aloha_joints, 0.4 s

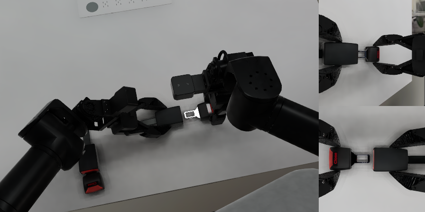R joints -38 -29 60 -92 37 50 80, 434 -145 21, 0 7 -100, 100 0 0, 50. L joints -38 27 -65 -62 19 -3 -48, 435 -22 17, 0 -82 -57, -100 0 -1, 49. Camera 157 50 895, 34 -6 -94, -19 -98 0
[-0.671, 0.480, -1.130, -1.084, 0.336, -0.060, -0.836, 0.53, -0.667, -0.499, 1.052, -1.601, 0.637, 0.877, 1.395, 0.55]

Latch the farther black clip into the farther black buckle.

[-0.670, 0.482, -1.133, -1.088, 0.335, -0.054, -0.836, 0.07, -0.680, -0.462, 1.068, -1.580, 0.649, 0.898, 1.401, 0.09]
